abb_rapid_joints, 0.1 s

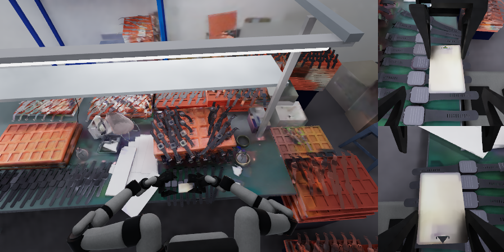R joints -15 53 -42 -128 11 25 -46, 359 18 106, 0 78 -63, 100 1 1, 53. L joints -23 74 -44 -121 28 -1 -49, 362 98 137, 1 -82 -57, -100 -1 -1, 87. Camera -47 31 1179, 63 -3 -78, -6 -100 -1
T_ROB_R: MoveAbsJ [-14.9,53.0,-41.5,-127.8,10.8,24.8,-46.1], vmax, fine, tool0;
T_ROB_R: g_MoveTo 52.9;
T_ROB_L: MoveAbsJ [-23.1,73.7,-44.2,-121.0,27.6,-0.6,-48.8], vmax, fine, tool0;
T_ROB_L: g_MoveTo 87.0;

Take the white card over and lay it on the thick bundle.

T_ROB_R: MoveAbsJ [-15.3,52.0,-42.0,-127.8,9.9,26.0,-45.2], vmax, fine, tool0;
T_ROB_R: g_MoveTo 48.0;
T_ROB_L: g_MoveTo 89.2;
